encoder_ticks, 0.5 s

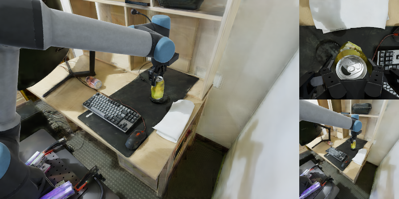R joints -203 -62 81 -109 -90 67, 667 -136 205, 0 1 -100, -100 0 0, 62. Camera 105 -479 649, 62 43 -66, 58 -81 1
-262,1339,2975,809,1028,2810,62

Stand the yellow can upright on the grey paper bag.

-372,1482,2883,757,1027,2700,62
